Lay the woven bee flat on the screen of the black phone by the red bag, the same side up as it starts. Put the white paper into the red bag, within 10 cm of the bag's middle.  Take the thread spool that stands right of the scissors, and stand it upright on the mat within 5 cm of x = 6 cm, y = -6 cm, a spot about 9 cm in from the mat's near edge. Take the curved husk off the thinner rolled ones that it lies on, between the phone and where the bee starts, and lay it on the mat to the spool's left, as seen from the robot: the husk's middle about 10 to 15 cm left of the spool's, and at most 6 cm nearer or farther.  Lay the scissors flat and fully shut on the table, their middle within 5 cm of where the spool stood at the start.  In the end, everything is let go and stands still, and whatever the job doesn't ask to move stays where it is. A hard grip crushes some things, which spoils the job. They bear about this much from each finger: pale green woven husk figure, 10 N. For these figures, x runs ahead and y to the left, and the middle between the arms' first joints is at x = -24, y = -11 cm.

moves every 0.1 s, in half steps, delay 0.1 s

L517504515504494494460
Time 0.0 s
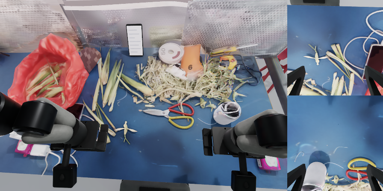C563 R546625268504600502400504509089e599560204 L450616272498600497400499504089e387552219

L532508530507486485460
L560514550512478475460
L572520563516472469471e513556515
L589522576518466463486e521574517
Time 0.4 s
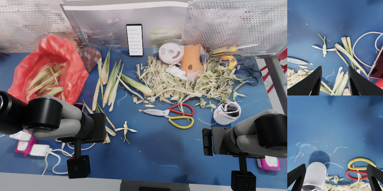C563 R546625268504600502400504509089e599560204 L460617281513599507401514490029e389560221

L594524582518462463500
L602520585519462459500
L604526579519464457500
L605528577519464457500
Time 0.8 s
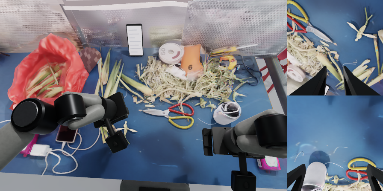C563 R546625268504600502400504509089e599560204 L476620298532591525412538471025e395576223

L606526579519462457500
L606524579517464457500e593596506
L604520579519464457500e603584507
L602518581519464459500
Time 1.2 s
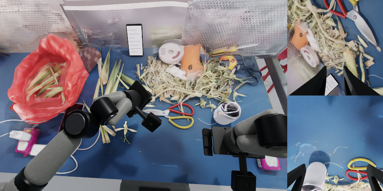C563 R546625268504600502400504509089e599560204 L496625315546574549438566458025e412597224

L604522579519464459500
L593534574514474469500
L583544569509482479500
L562548562503492490500
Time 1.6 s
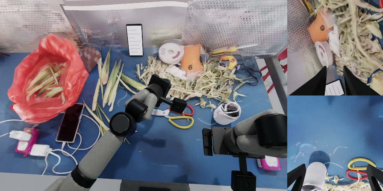C563 R546625268504600502400504509089e599560204 L514634333547555569468584455025e436608228

L554544554
L541528543
L529516536
L519502519
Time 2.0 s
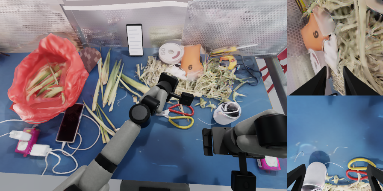C563 R546625268504600502400504509089e599560204 L521643341548554569470584455025e447607234

L511494507
L504496502
L504498502
L504498502
L504496502
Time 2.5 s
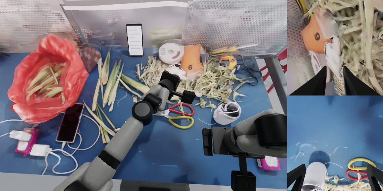C563 R546625268504600502400504509089e599560204 L523643343548554569470584455025e449606236

hold
hold
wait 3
L503512512500502500500
L507526522500506500500
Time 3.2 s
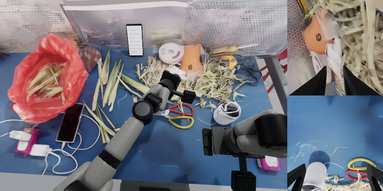C563 R546625268504600502400504509089e599560204 L523643344549553569470585456025e450605237

L512524523
L517514521
L517500511
L506496504
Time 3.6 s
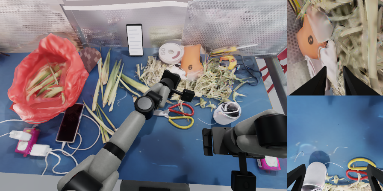C563 R546625268504600502400504509089e599560204 L525648347550554568469584456025e454601241

hold
hold
L504502506
L509506511
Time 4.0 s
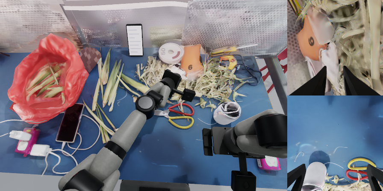C563 R546625268504600502400504509089e599560204 L525648348550554568469584456025e455601242

L513508515
L515506515
L513500513
L513496509
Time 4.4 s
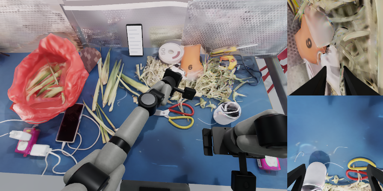C563 R546625268504600502400504509089e599560204 L527650350550554568469584456025e459597245

L506496502502502500475
L500498496500502500475
L498502494500500500489
L498506494
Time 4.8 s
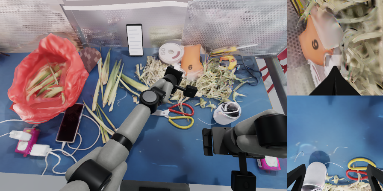C563 R546625268504600502400504509089e599560204 L528647352551552569469585458000e460596246

L489504479
L478494467
L500500500500500500500
L500500500
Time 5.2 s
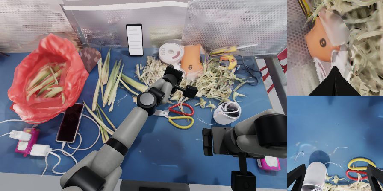C563 R546625268504600502400504509089e599560204 L526647350551552569469585458000e456599243

L508484493
L508478497
L498510496
L498514494
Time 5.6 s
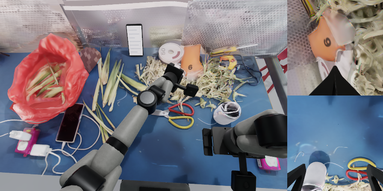C563 R546625268504600502400504509089e599560204 L528643350552551569469586460000e456599244

L498510494
L498510494
L500508494
L500506496
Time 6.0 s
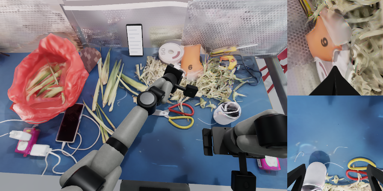C563 R546625268504600502400504509089e599560204 L527643350551551569469586459000e456599243

hold
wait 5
L494496494500500500525
L489492489498498500525
L485494485498496500519
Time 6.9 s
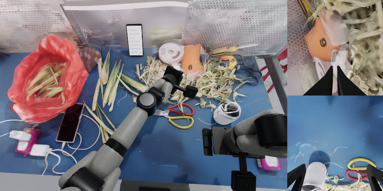C563 R546625268504600502400504509089e599560204 L527643349551552569469586459014e455600242

L485498485
L489502491
L494502498
hold
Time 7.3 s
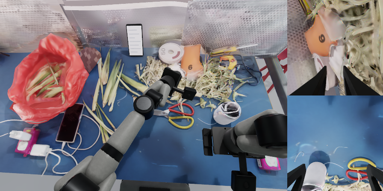C563 R546625268504600502400504509089e599560204 L525642347550552569469585458025e452602240

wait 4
L511504507498500500500
L521510513
L525514518
L524504524502502500500
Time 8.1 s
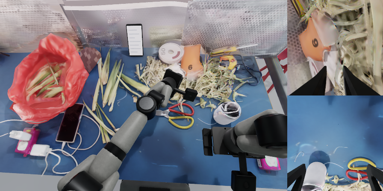C563 R546625268504600502400504509089e599560204 L527646347550555568469584455025e455601241

L519502519
L515500513
L511504509
L507506510
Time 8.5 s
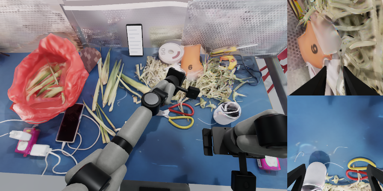C563 R546625268504600502400504509089e599560204 L530649350550554567469584455025e460597245

L504500506
L504494504
L502494504
L502494504
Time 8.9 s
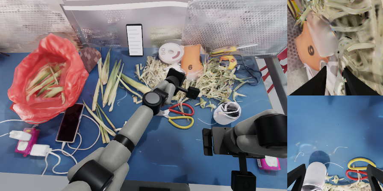C563 R546625268504600502400504509089e599560204 L530650350550555567469584455025e462596246

L502494504
L502496504
hold
hold
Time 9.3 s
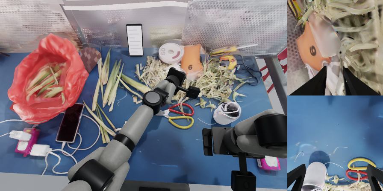C563 R546625268504600502400504509089e599560204 L530649350550554567469584456025e462595246

hold
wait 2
L498504502500500500494
L498506504500500500494
L500508506
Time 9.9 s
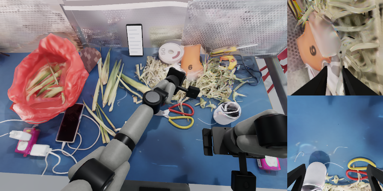C563 R546625268504600502400504509089e599560204 L530650351550554568469584456021e463594247

L505504508
L507502510
L507500510
L506498506
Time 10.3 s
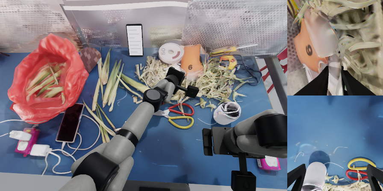C563 R546625268504600502400504509089e599560204 L530651353550554568469584456019e466590250

L504498500
hold
hold
L496504500
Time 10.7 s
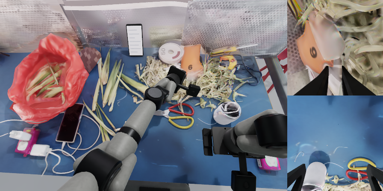C563 R546625268504600502400504509089e599560204 L531650353551553568469585457019e467588251

L496504500
L498504498
hold
hold
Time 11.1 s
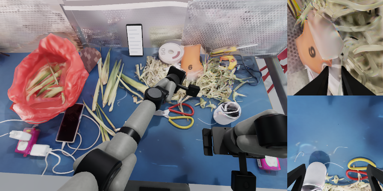C563 R546625268504600502400504509089e599560204 L531650353551553568469585456019e467588251

hold
hold
L500500500500500500494
L500500500500500500494
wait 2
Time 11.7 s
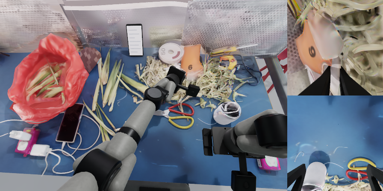C563 R546625268504600502400504509089e599560204 L531650353551553568469585457013e467589251

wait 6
L500500502500496500506
L502500502500492500506
L504500502500490500500
L504504500500490500500
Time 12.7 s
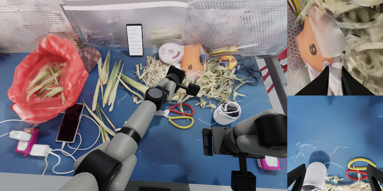C563 R546625268504600502400504509089e599560204 L530650354548553570470585456018e468589251

L504506502500492500500
L508504503500492500500
L508502503498492500500
L508500503498492500500
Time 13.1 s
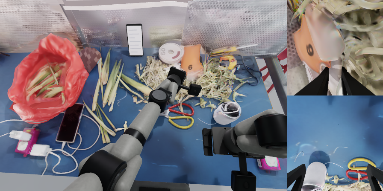C563 R546625268504600502400504509089e599560204 L531651354544553573473585454018e470588250

L506502502
L506502500
L504502498
L504506494
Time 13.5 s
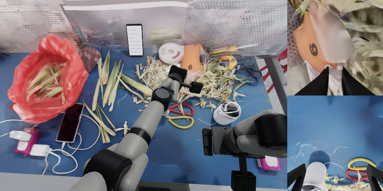C563 R546625268504600502400504509089e599560204 L531650356541554574474584453018e473587251

L504506496
L500506498
L500504496
L506502496
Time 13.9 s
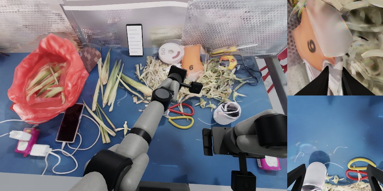C563 R546625268504600502400504509089e599560204 L531651355541554574474584453018e474587251

hold
L494500502
hold
hold
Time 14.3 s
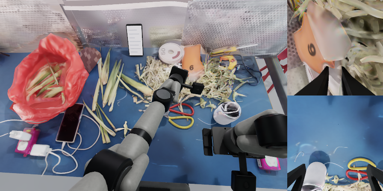C563 R546625268504600502400504509089e599560204 L532651355542554573474584453018e474587251

L494502502
hold
hold
hold
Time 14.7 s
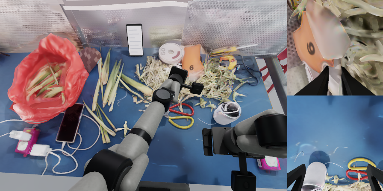C563 R546625268504600502400504509089e599560204 L531651355541554573474584453018e473587251

hold
L502500498500500500494
L502500500500500500494
hold
hold
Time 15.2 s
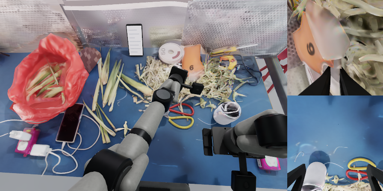C563 R546625268504600502400504509089e599560204 L531651355541554573474584453013e473587251

hold
hold
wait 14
L496496494
L493492488
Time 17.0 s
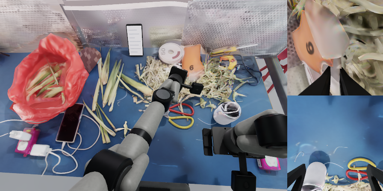C563 R546625268504600502400504509089e599560204 L533651354542554573474584453013e472587251

L471494492
L450494499502494506500
L457492491
L463492482
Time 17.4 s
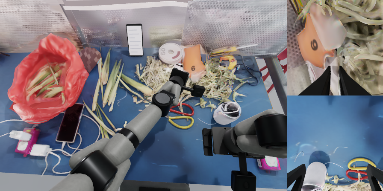C563 R546625268504600502400504509089e599560204 L531647351543552574474585454013e462589250

L462500476
L500500500500500500500
L500500500
L506490496
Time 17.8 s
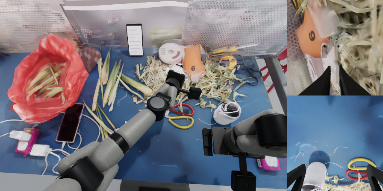C563 R546625268504600502400504509089e599560204 L528648348542553573474585453013e456592248

L500486500
L486508503
L488506503
L490504503
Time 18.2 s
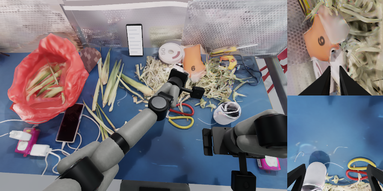C563 R546625268504600502400504509089e599560204 L530645348544551574475586456013e456592248

L490506503
L492504501
L496502500
hold
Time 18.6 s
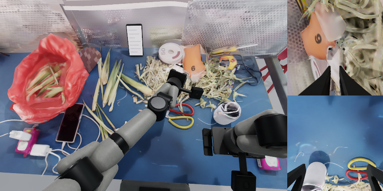C563 R546625268504600502400504509089e599560204 L529646348543552574475585454013e455593248

hold
hold
L493482490
L485466479
L470454468
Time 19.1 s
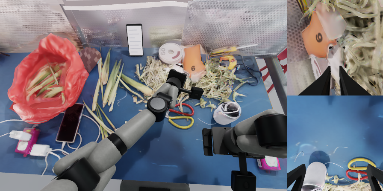C563 R546625268504600502400504509089e599560204 L529643347543552574475585455013e452593247

Re500474506 L457454463
Re500468506 L451460459498502506500
R507494508 L451466457497504508500
R500498526508512503460 L441480452493512518500
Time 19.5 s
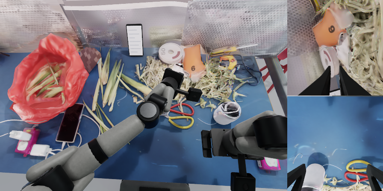C563 R545624269504600502400504508089e599558205 L521632337544554572472584454013e435592244

R490508535511522509460 L431488453494518526500
R480510559517536519460 L410506446491530543513
R471512576524546524460e496516502 L399522435486540553513
R468514592530554528462e492532505 L389526433484542557507
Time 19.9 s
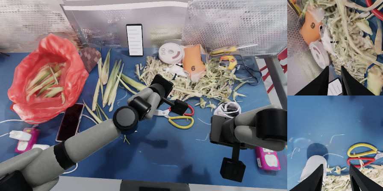C563 R543625281495599515406491533021e598562204 L507634324541571557442569457024e418581242

R467516598530556528479 L387522435486542557500
R461518601532558530500 L391522433486542557500
R459514605534558532500 L393522433484542557500
R457512605534558534500e445604518 L397518435486542555500
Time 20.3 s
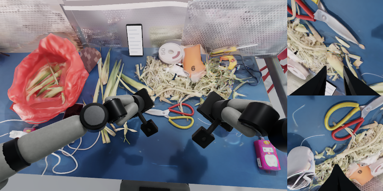C563 R540627300490592538428467561000e594574205 L488639311525588539412538471024e407566240

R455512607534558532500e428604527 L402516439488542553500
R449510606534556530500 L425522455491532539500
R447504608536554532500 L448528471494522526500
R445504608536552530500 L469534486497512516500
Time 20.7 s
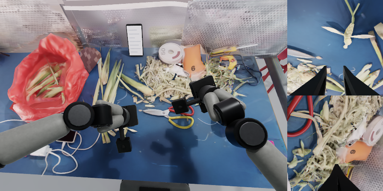C563 R536630322495578562471439574000e579595210 L471644299505596527400506493024e403557239

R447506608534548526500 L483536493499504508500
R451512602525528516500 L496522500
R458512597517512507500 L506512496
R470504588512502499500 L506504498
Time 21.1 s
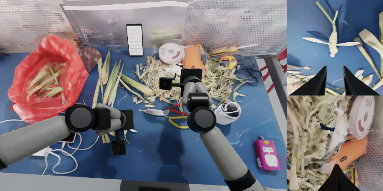C563 R531638341505568573505427568000e557607220 L467649298499597526400500496024e404558239

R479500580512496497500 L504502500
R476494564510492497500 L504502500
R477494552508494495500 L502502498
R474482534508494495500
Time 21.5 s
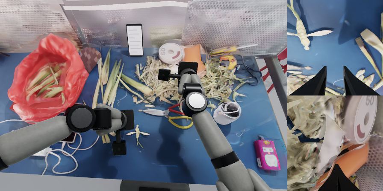C563 R532644353507567574508426567000e548604229 L468649298499597526400500496024e404558239

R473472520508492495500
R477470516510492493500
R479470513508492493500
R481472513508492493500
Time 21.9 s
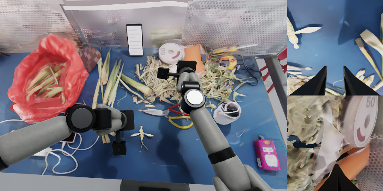C563 R531645355506567574508426567000e547602232 L468649298499597526400500496024e404558239

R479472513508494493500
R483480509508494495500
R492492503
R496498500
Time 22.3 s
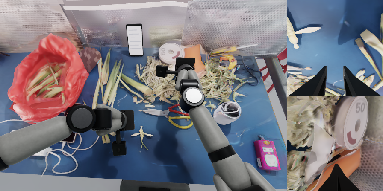C563 R529641356506565576506424564000e547602233 L468649298499597526400500497024e404558239

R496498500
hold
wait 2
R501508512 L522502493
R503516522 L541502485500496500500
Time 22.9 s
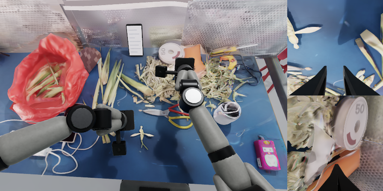C563 R529641357505564577504423563000e546601234 L468649298499597526400500497024e405560240

R504524526 L563502476500494500500
R506518528 L576500469500494498500
R502510524 L568500473498494498500
R499506520 L555500476498494498500
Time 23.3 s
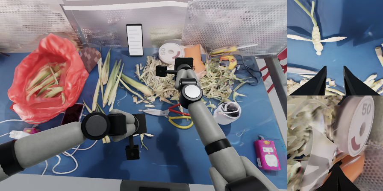C563 R530646361505564577503423564000e543598238 L480650293498597526400500493024e408564241

R501504518 L527498488
R503504516 L512498493
R503502510 L502500498
R500500504
